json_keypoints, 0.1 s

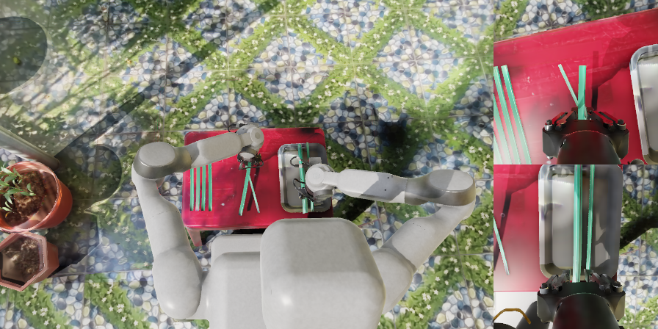R 320 -171 88, -1 0 -100, 4 -100 0, 28. L 467 52 57, -1 0 -100, -16 -99 1, 13. Camera 47 56 1433, 29 0 -96, -2 -100 -1
{"right": {"points": [320.7, -170.6, 208.0, 318.9, -146.5, 88.0, 321.1, -194.8, 88.0]}, "left": {"points": [467.6, 52.3, 176.7, 464.2, 35.5, 56.8, 469.6, 68.2, 56.6]}}

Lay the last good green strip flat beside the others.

{"right": {"points": [320.9, -170.4, 208.0, 319.0, -146.5, 88.0, 321.2, -194.7, 88.0]}, "left": {"points": [474.8, 86.7, 174.4, 473.1, 74.1, 54.3, 476.0, 99.9, 54.4]}}
